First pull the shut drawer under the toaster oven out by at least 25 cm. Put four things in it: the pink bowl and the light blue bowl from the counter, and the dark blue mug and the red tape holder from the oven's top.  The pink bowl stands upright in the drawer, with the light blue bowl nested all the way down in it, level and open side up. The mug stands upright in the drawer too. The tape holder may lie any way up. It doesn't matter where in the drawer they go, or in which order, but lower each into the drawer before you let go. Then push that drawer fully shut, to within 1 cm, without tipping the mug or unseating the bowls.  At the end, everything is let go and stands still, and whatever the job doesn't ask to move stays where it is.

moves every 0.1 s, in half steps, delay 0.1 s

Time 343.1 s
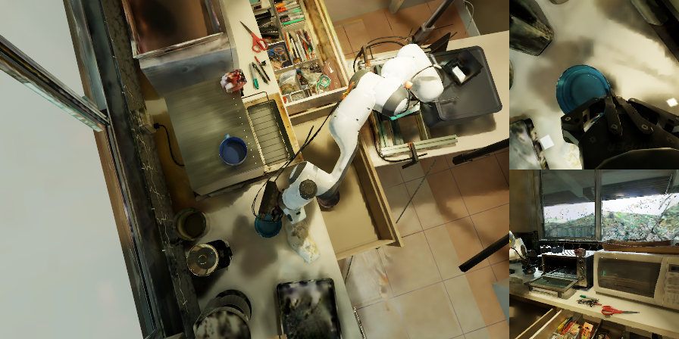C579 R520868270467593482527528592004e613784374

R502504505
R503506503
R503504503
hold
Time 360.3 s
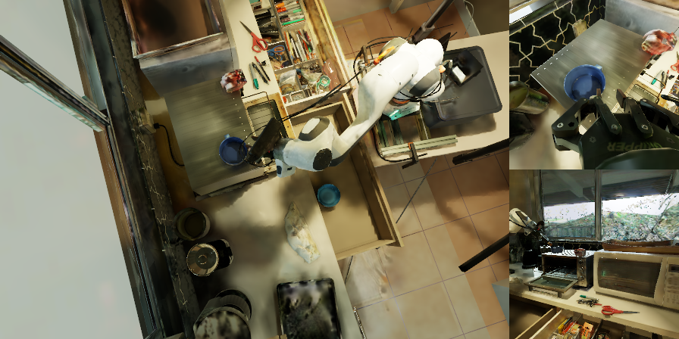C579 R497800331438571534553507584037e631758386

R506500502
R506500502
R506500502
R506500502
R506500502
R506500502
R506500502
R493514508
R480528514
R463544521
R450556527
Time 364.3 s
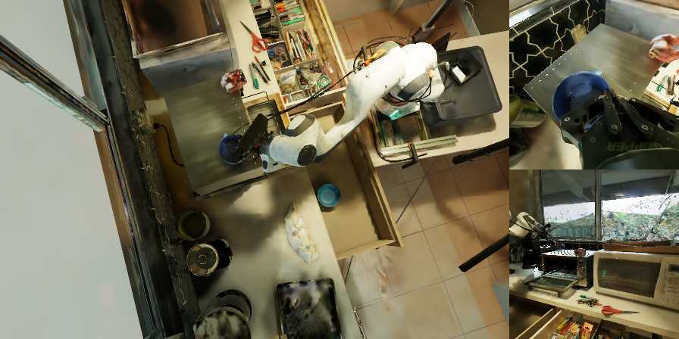C579 R486804337436569535555508583006e624763385

R505488498499496496494
R505488498
R505492498
R504496499
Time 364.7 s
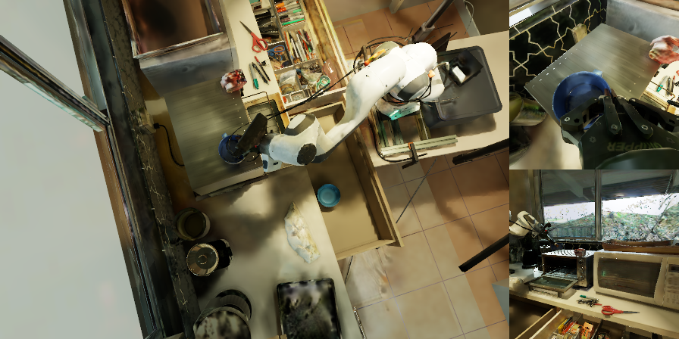C579 R486803336437570534554507584006e624763385

R504498499
R504498501
R504498501
R504498501
R504498501
R504498501
R504500501
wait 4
R529492508
R554480515
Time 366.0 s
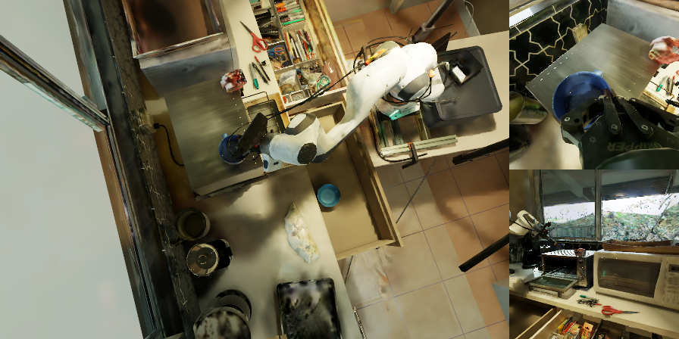C579 R486802336437570534553507584006e625763385

R581478518500504500494
R600480518500506500494
R610490517498508499494
R588498516497508501494
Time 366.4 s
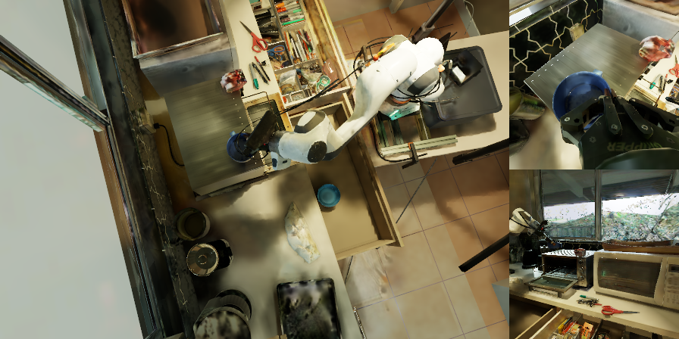C579 R495799337438570535554506584006e631757388

R587504518497508501494
R587508518499510502494
R596510517499510502494
R579506511499508504494
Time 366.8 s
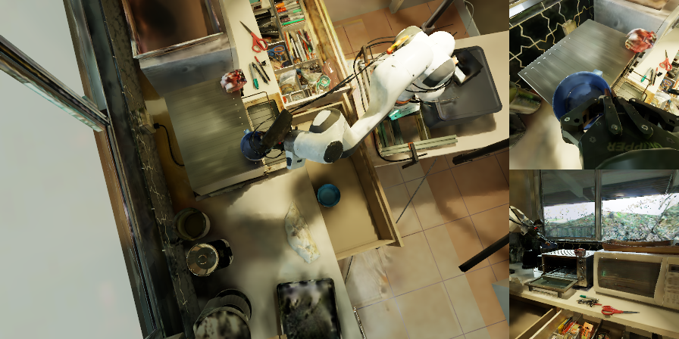C579 R507798339439571536556505583006e639751391

R581504511499508504494
R585502513499508504494
R593502513499510504494
R574500511497508503494
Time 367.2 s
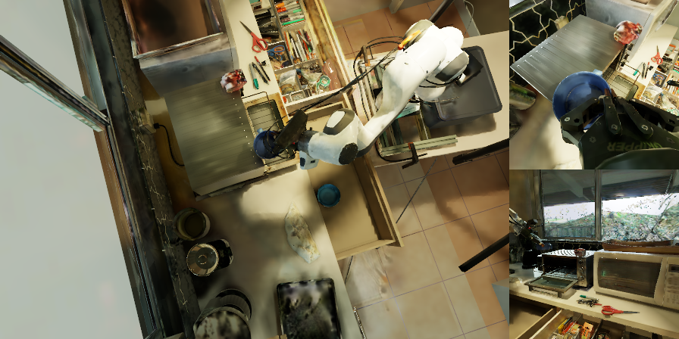C579 R521800340441571539559505580006e648747395

R579500511497508503494
R583500512496508505494
R591502513496510505494
R573502509496508505494
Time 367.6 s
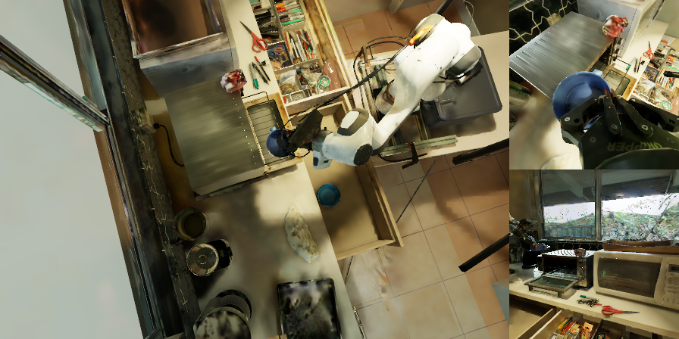C579 R533800341442571541562505578006e656744398

R576504507497508503494
R580506509497510503494
R588510508497510503494
R568506505496508505494
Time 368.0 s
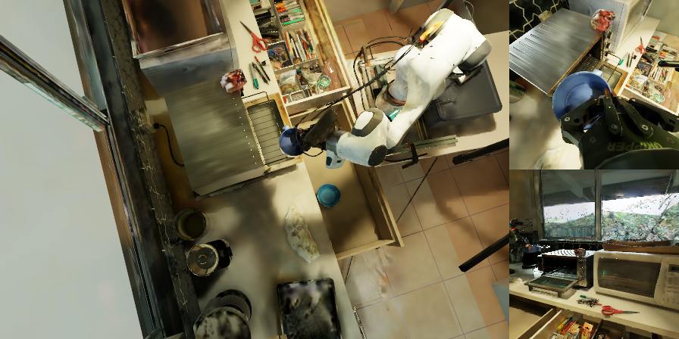C579 R545801342444571543565504576006e663742402

R571510504496508505494
R575514505496510505494
R583520504496510505494
R565514502496508505494
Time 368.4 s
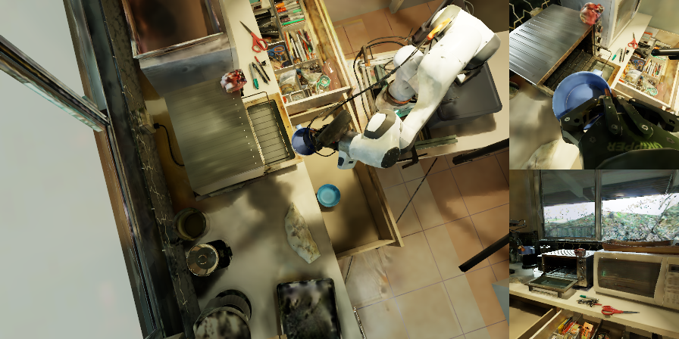C579 R557804343446571546568504573006e669741405

R565520502496508505494
R567528502496510505494
R574536500496512505494
R558528497496510505494
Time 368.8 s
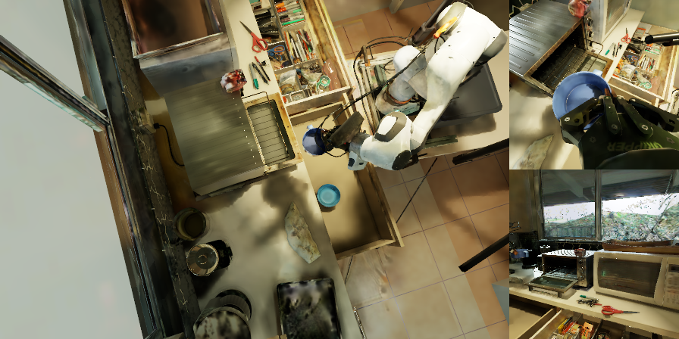C579 R567807344447571547570504571006e674741407

R556534496496508505494
R554542496496510505494
R561552496496512505494
R547540493496510505494
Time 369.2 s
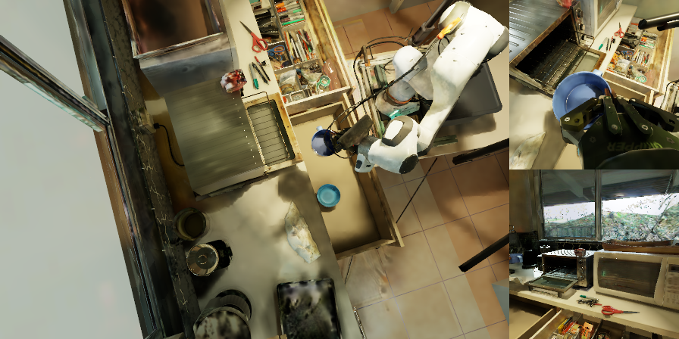C579 R578815345450571550574504568006e677741408

R544546490496508505494
R540552489496510505494
R544564488496510505494
R532552486496508505494
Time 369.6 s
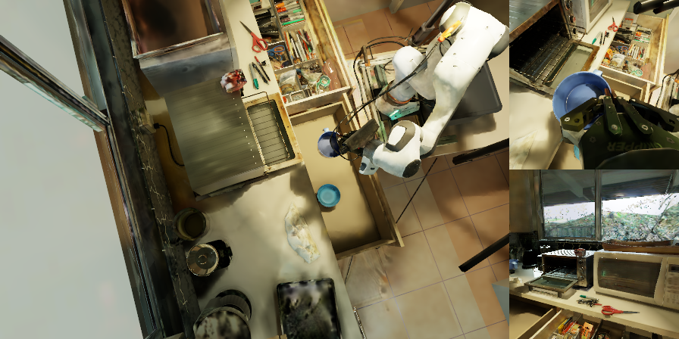C579 R585822345452570552576504565006e678741408

R526562481496508505494
R521570478495508502494
R522584474495510502494
R514570471493506502494
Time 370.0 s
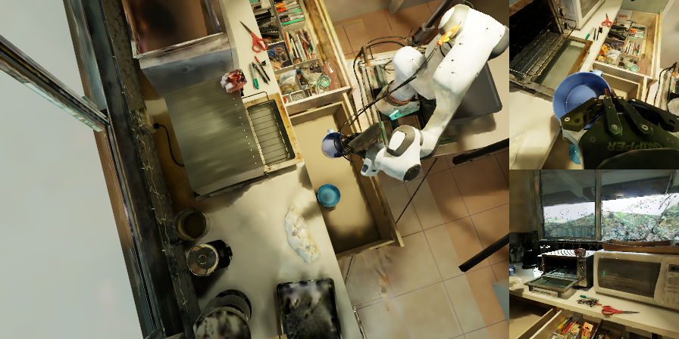C579 R592833346454569556579504561006e677741406

R509576467492506504494
R507582467492506504494
R508592465492508504494
R504576465492506504494
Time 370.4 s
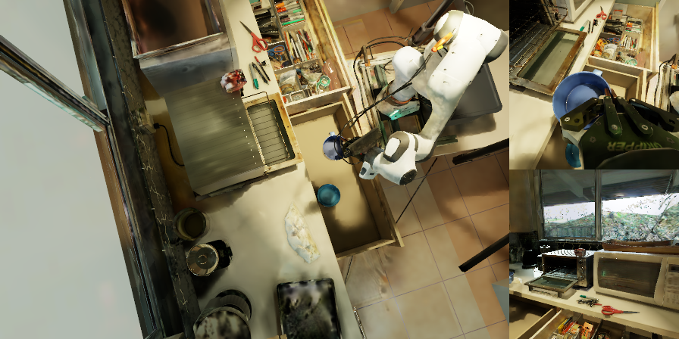C579 R595842346456569558582504558006e673741403

R498580463492504504494
R494584462492504504494
R492592463494504506494
R489576464494502506494
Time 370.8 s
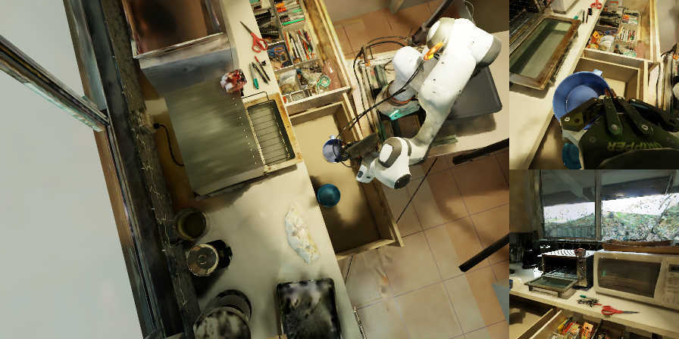C579 R598854345459570559584503554006e668742398

R490582463494502504494
R492586463494502504494
R490596461494504506494
R490580461494502506494
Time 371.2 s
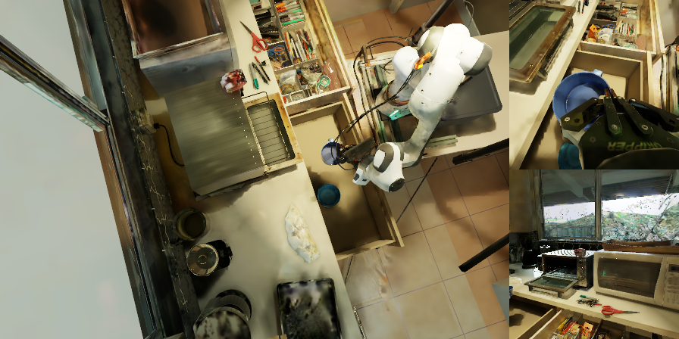C579 R599867344461570561586503551006e660745391

R489584460494504504494
R487588457494504504494
R486598455494504504494
R484582456494502504494
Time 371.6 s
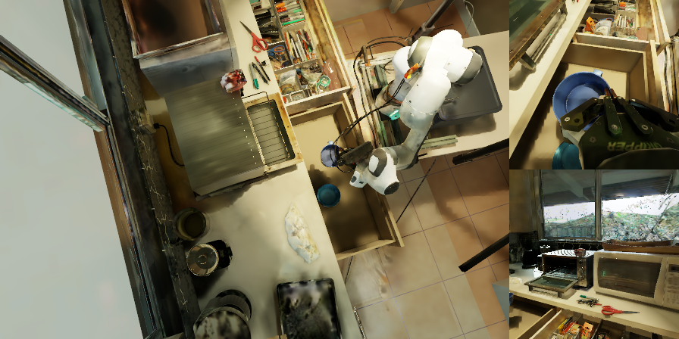C579 R600878344463569562587504549006e653748385

R482588460494502504494
R482594460492502504494
R482604462492502506494
R481586464492502504494
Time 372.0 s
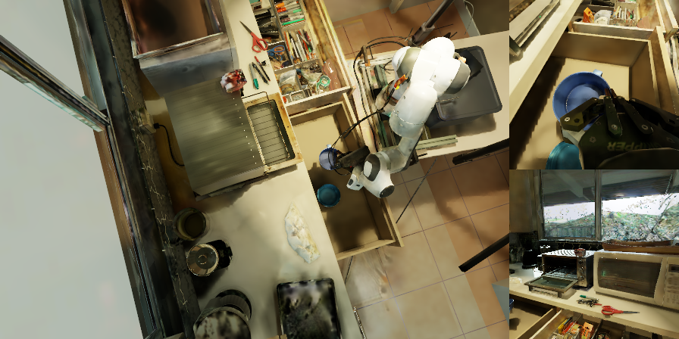C579 R601890343464569562588504547006e646753379

R483590464494502504494
R481596464494500504494
R481606464494500506494
R482590466494500504494
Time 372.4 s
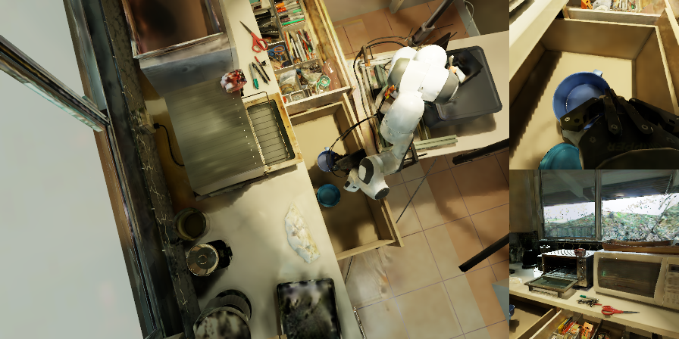C579 R601901342464569563589504546006e640759373

R482592468494500504494
R480590467494498504494
R480588467494498506494
R481572470494498506494
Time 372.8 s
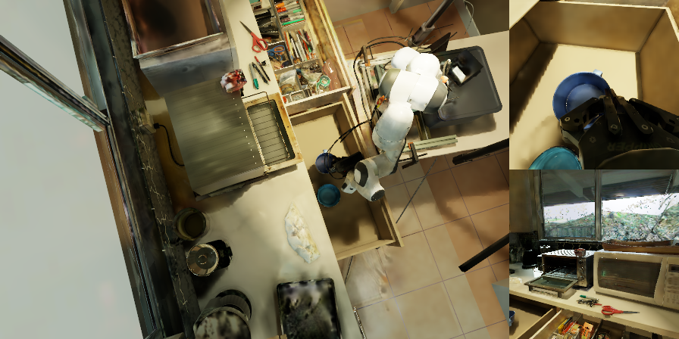C579 R601912342465569563589503546006e635766367

R483566471494498506494
R481558470492498504494
R481554470492498504494
R480548472494498504494
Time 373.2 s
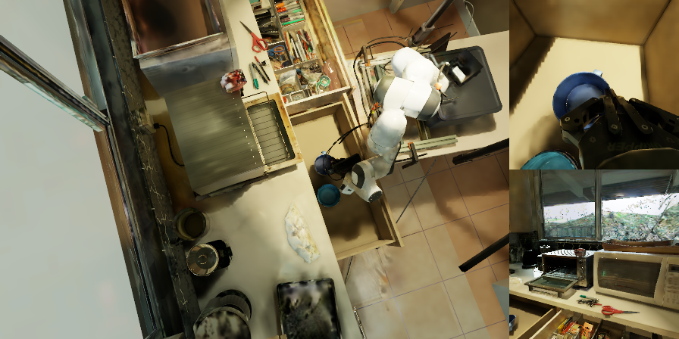C579 R601919342465569563589504546006e632771364

R482542473494498506494
R482540473494498506494
R484540473494498506494
R483540475494498506494
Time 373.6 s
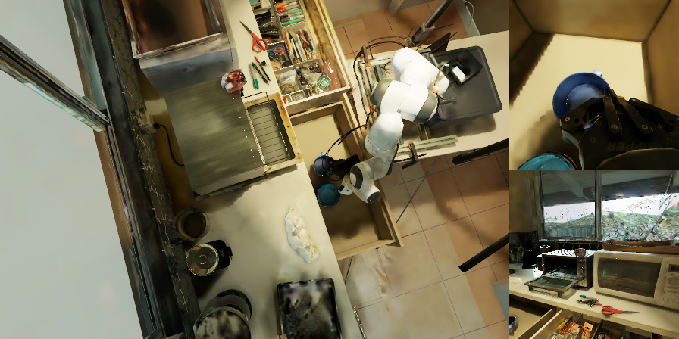C579 R601923342465569563589503546006e631774362

R483540475494498504494
R483536475494498504494
R481530474492498504494
R481526474492498506494
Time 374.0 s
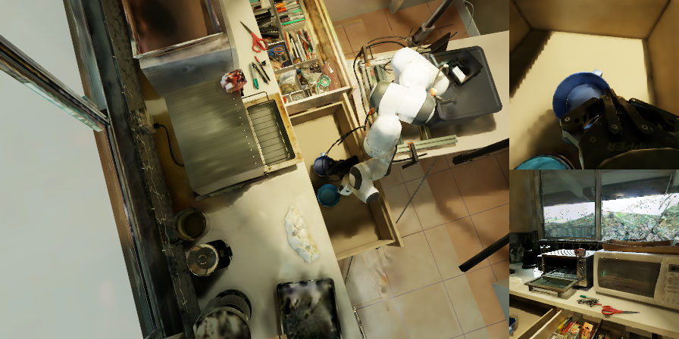C579 R601925341465569563589503545006e630776361

R481522474492498506494
R483520477494498506494
R483520477494498506530
R488518481494498504530
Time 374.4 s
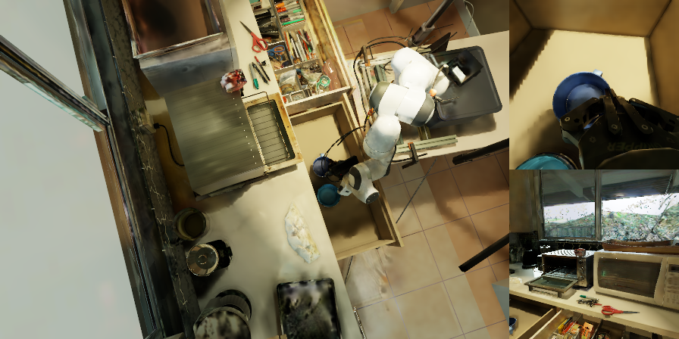C579 R601926341465570563589504545006e630777361

R492514487497498503527
R496508494499498502517
R499504497500500500507
hold
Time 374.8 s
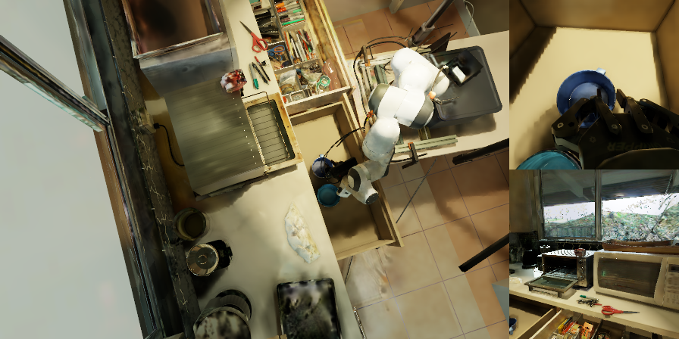C579 R599929338462570561588507546036e630778359

hold
R501496503
R501498503
R503498503
R503498503
R503498503
R503498503
R503498503
R503498503
R503498503
R503498503
R503498503
R503498503
R501498503
R501496503
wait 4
R505470491
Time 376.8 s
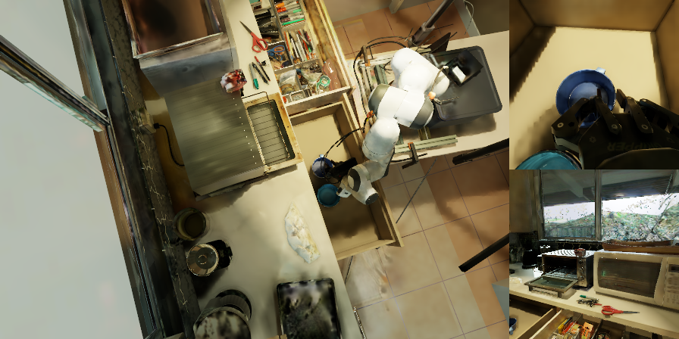C579 R599929338463570561589507546036e630778359

R510444482
R511402481
R512366483
R503340499499500502540
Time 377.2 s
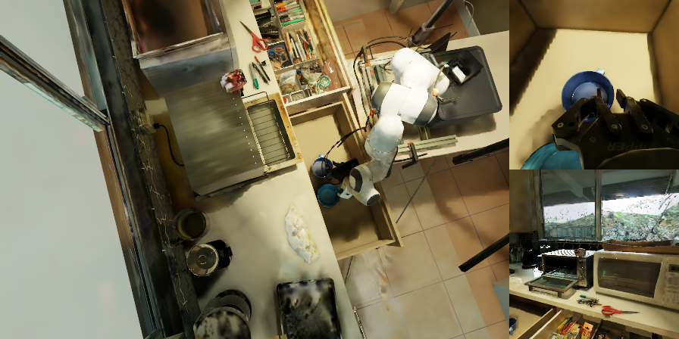C579 R600922336464571560589507545036e633774362

R495330513497504503540
R479330535492510506540
R470336551485516505538
R464342561480522508529
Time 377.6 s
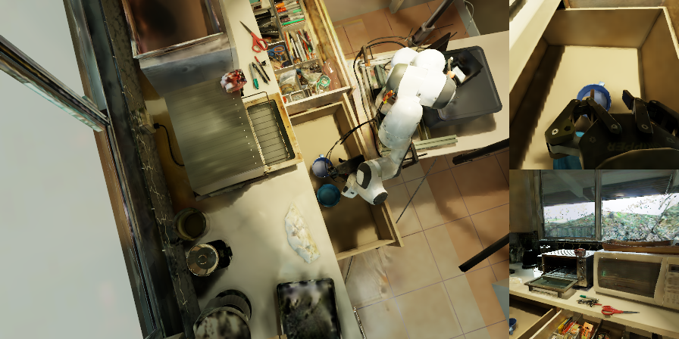C579 R599899335465573559591510541064e641760372

R460348565476526508519
R462352561473526510509
R463356557471526509500
R462358554471524509500
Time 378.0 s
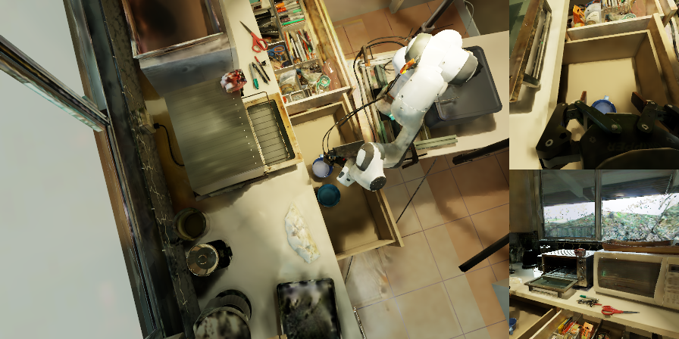C579 R592880343470577556595517527088e651748387

R460358554471524509500
R458360553470524508500
R458360553470526508500
R458360553471526509500
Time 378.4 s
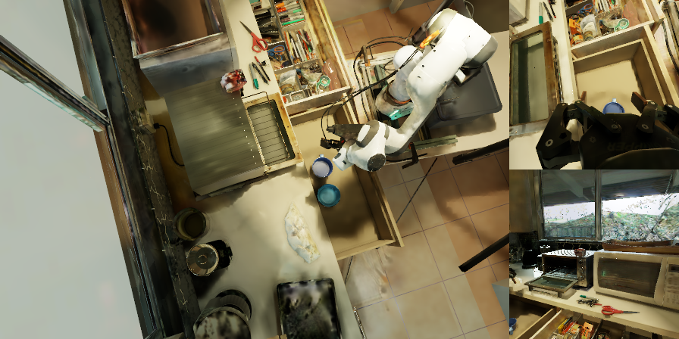C579 R585856352475585547597525507088e668742403

R456360554473526510500
R453364556474528508500
R447364554474530508500
R435366553472532507500
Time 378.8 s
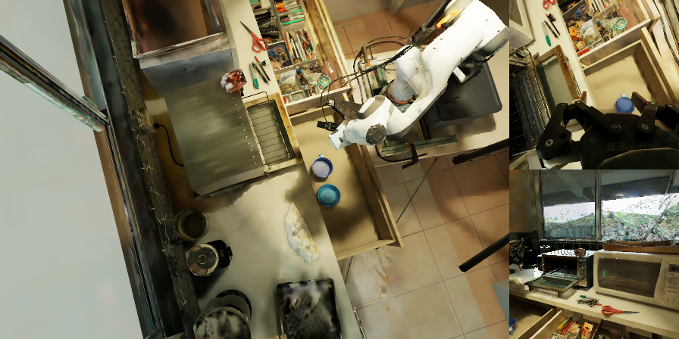C579 R578836361476590536595530488088e679741414

R426370553473532505500
R416378553473532505500
R407386552473532505500
R395396552471534505500
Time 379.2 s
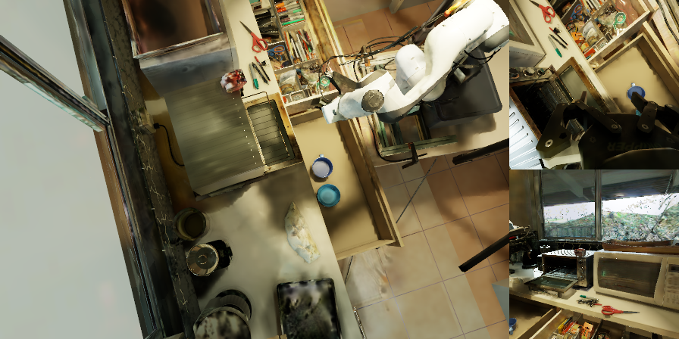C579 R569819368476594526590532469088e685742418

R388406554471534503500
R389424546474530502500
R392442536478526501500
R393456526483524500500
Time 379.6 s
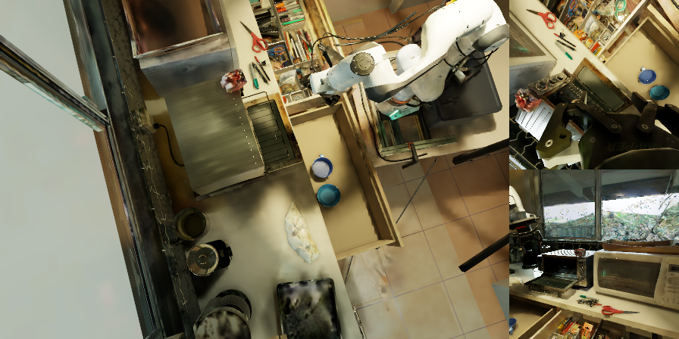C579 R554802379474596512580528446088e682741419

R415474513490516499500
R411478513489516500500
R406480516487518502500
R393476522484520503500
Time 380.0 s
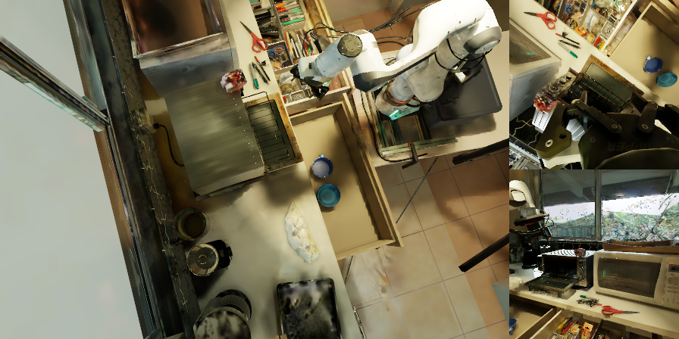C579 R544797384474596506574524437088e676741417

R409482519487518502500
R405486518487518502500
R399490517487518502500
R387488520486520504500
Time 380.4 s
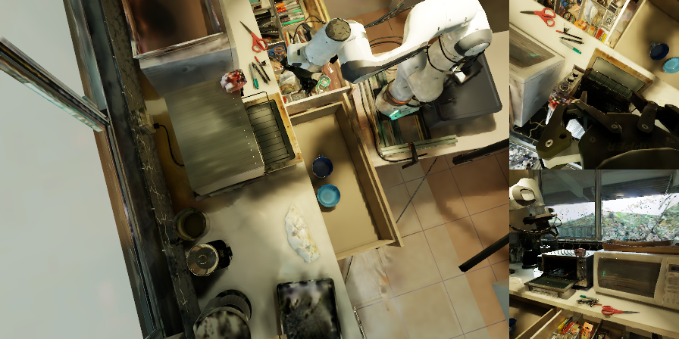C579 R535794388472596500568520429088e670741416

R403494517490516503500
R399498516490516503500
R395500516489518502500
R385500519486520504500
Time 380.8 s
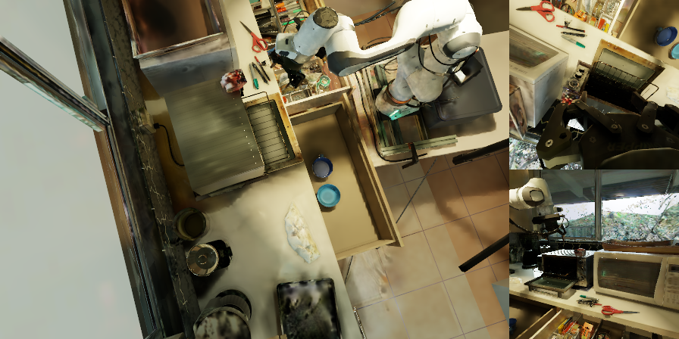C579 R524792392470595495561515422088e663741414

R401504516490516503500
R397508517491516501500
R393510515489516502500
R387508515487518502500
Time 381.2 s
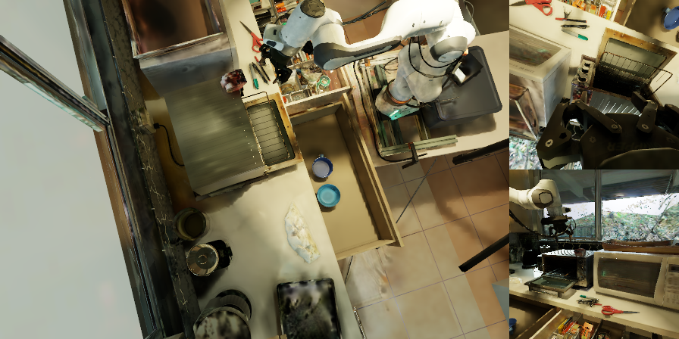C579 R512791396467594490553509416088e653743412

R402510514491514501500
R407512512493514502500
R415512506496512501500
R422510505496510501500
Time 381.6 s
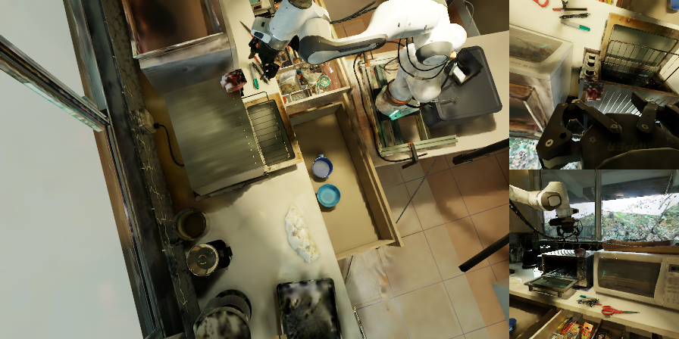C579 R501791399464592486547504412088e645746410

R431512503496510501500
R438512502496508501500
R447514500498506499500
R451512500498506499500
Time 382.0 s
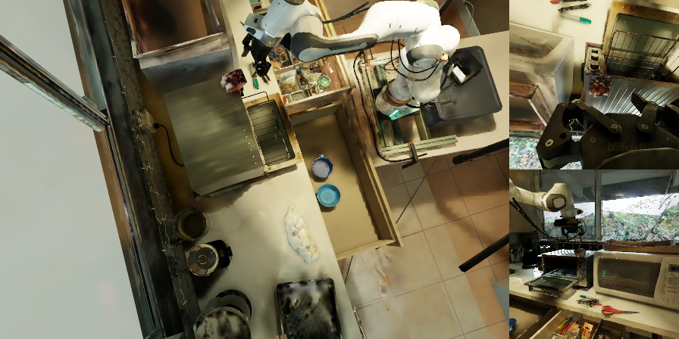C579 R495791401462591484543502410088e639748410

R454514499
R455514497499506497500
R456516497
R463516498
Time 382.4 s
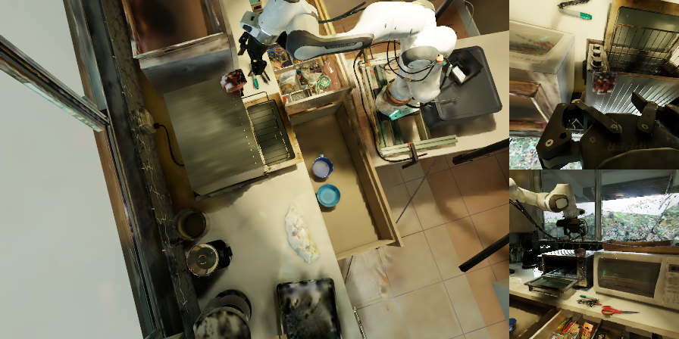C579 R491791402461590483541500409088e636750410

R470516496
R477516494
R480516491
R484516490
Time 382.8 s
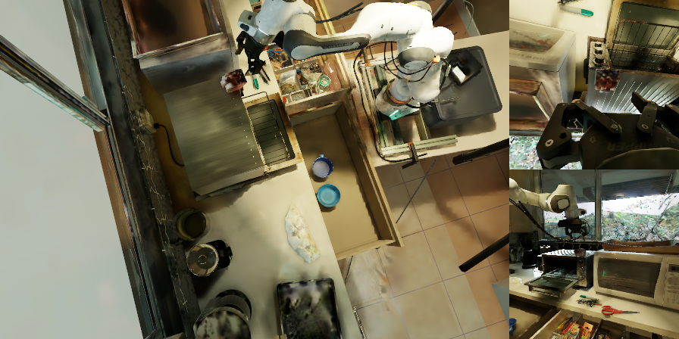C579 R489791403460590483540500408088e634751409

R484518490
R486514491
R487508493
R492500497
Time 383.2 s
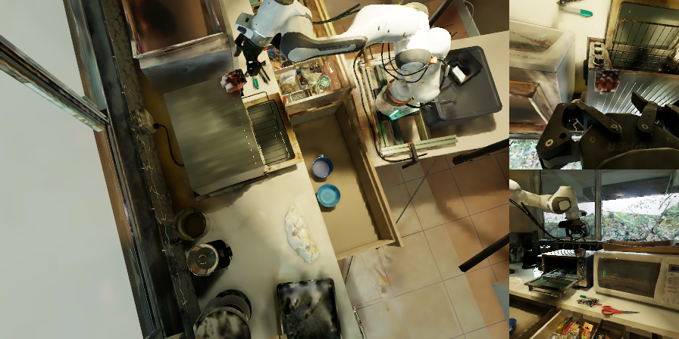C579 R487793402462591483540500408088e632752409

R498494499
R504494501
R506496502
R506498502
